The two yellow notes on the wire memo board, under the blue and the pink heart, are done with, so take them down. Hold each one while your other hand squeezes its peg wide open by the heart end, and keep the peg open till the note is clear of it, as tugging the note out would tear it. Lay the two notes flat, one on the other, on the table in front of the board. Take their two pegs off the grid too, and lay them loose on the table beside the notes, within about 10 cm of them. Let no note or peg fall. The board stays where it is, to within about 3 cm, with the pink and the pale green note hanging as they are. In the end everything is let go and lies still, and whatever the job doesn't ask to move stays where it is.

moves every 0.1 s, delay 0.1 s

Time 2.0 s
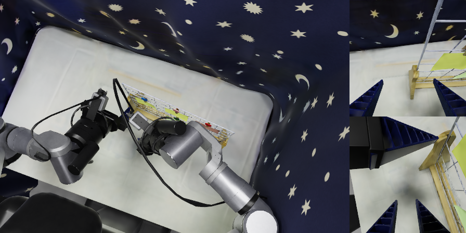C582 R473769274449584517558519579033e548700214 L455763302536560572590497457089e373742266

R526442490495494486500 L529513486512499499500
R527443490495494487500 L530509485514500498500
R527443491496494487500 L530506485516501496500e522521475
R529443495497493487500 L534501482517503494500e519522471
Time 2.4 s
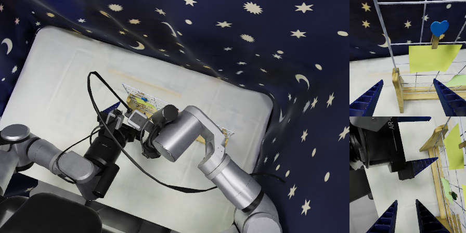C582 R485747268466594503553516583033e546686218 L467765298537542583591502459089e383747261

R529444498498493487500 L536500479518503494500
R523454507501494490500 L539488478520506491500
R519463513503493493500e488470502 L540479478521508490500
R513479520505494496500e491476500 L539470480519509489500e516503491
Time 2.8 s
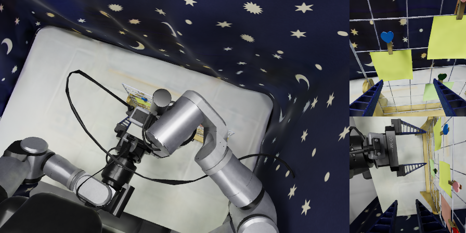C582 R496727268482598499546510588033e541676222 L482761289545512588589502454089e391753253

R509490525506496498500 L538466481518511488500e514501494
R504498521505496500500 L526474487512508491500
R501499516504498501500 L518482491508506495500
R500500508e498492498 L509489495504503497500
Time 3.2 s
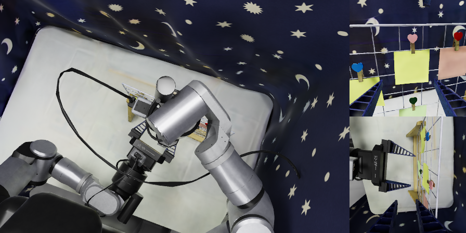C582 R499723276484599505540502592033e539670223 L495749283556486582583500444089e397753252

R500500503e498492498 L503497498
R502499500
hold
hold
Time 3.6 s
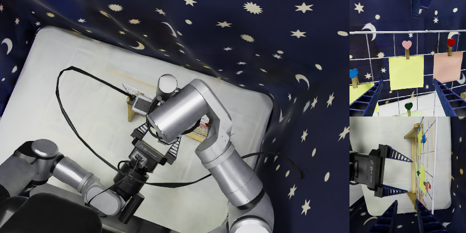C582 R499723278483598506540501592033e538669223 L497747282557483580582500442089e398752252

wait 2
R504500509 L503499505
R508500518 L506498510
R511501525 L507497514501500501500
R512502528 L508497514
R508511520499502500500e490497509 L507497513
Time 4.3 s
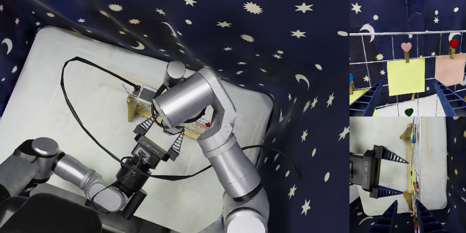C582 R502723285483598506539501592033e536669226 L499746285557483580581501442089e399751254

R502519511e496498503 L506497512
R500521505 L507497511
R498520502 L507498510
R498518500 L506498509
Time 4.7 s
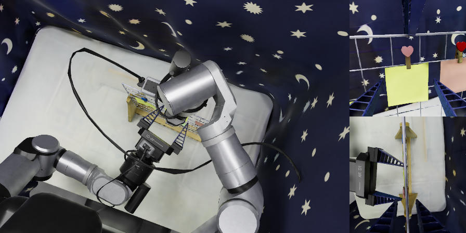C582 R503730290483598506541502591033e533670228 L502746290557483580582502442089e401749255

R498515500 L506498509e506492508
R499509500 L504498506e505493507
R500504500 L501499502
hold
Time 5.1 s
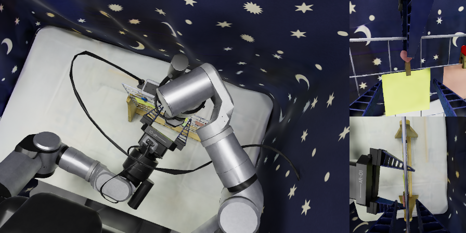C582 R502734290483598505540502591033e534672228 L504745292557483580581502442089e402747257

hold
hold
R499502501 L499501501500500500481
R498503501 L499501501500500500481
R499503500500500500468 L500500500500500500490
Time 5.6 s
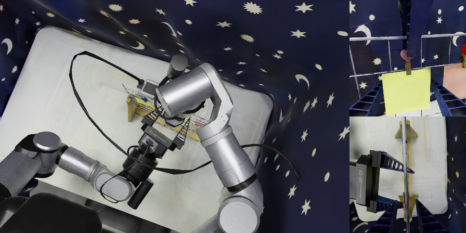C582 R502734290483598505540502591033e534672228 L504745293557483580581502442077e402747257

R500502500500500500468
R500501500500500500481
R500500500500500500494
R500500500500500500494
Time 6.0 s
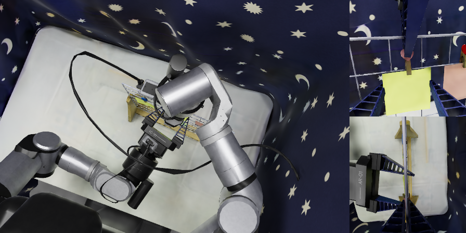C582 R502735290483598505540502591007e534672229 L503745293557483580581502442073e402747257

R501500500500500500494
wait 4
L500503500
L500506500
L500509500
L500510500
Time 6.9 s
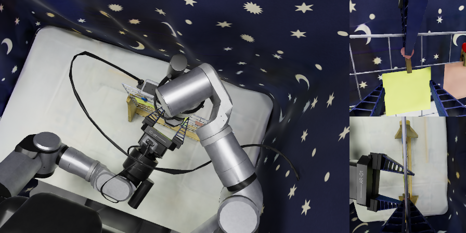C582 R502735290483598505540502592007e534672229 L503746293557482580582501442073e402748257

L496507490
L492504481
Re499493498 L490504477499501500500
Re499492497 L489505478498501501500
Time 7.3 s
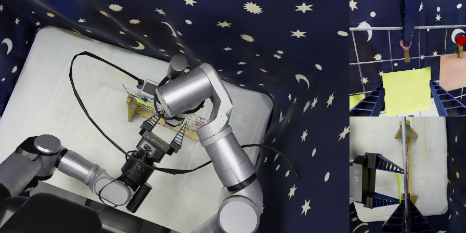C582 R502735290483598505540502592007e534672229 L501748288557483580582502442073e401749255

L484518484493504502500
L481528490488506502500
R499498500 L475541493482508505500
R499496500 L473547491478510506500
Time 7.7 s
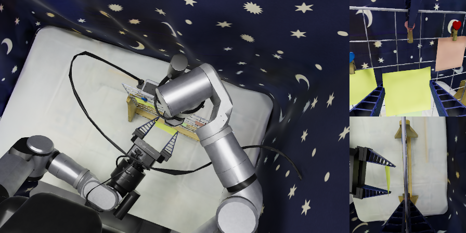C582 R502735290483598505540502591007e534670228 L494758283563495578578497437073e392751256

R499495500 L472549493475509509500
R499495500 L474549494473508511500
R498495500 L479543497473505512500
R498495500 L483541498473503514500
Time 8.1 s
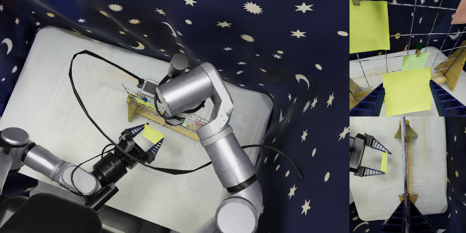C582 R502734290484599505541502591007e533670228 L484777280569528567572485432073e377748260

R498496500 L489534497474501515500
R498498500e499493498 L491532497476500516500e509489513
R498499500e499493497 L494530493478497518500e522495508
L495531489478495520500
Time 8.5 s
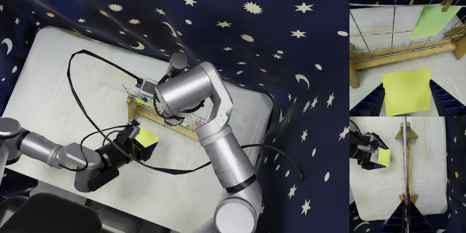C582 R502732290483598505540502591007e533669228 L477797277556571543576477440073e377742267

L498528482480494522500
L498527480483492523500
L500523476487492521500
L499520476490491519500
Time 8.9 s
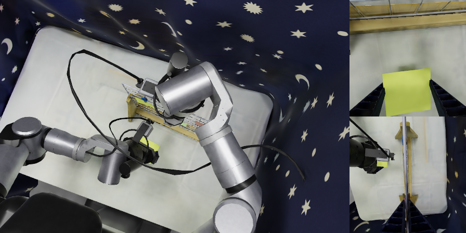C582 R502732290483598505540502591007e533668228 L476810267526594523587488452073e395741267

L499517482493494513500
L499515489496496508500
L498515497499498505500
L500515498e507495502
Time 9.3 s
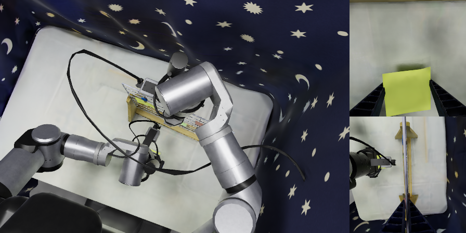C582 R502732290483598505540502591007e533668228 L475817261508598516592499460073e407741262

L500510501e502494505
L499503503
hold
hold
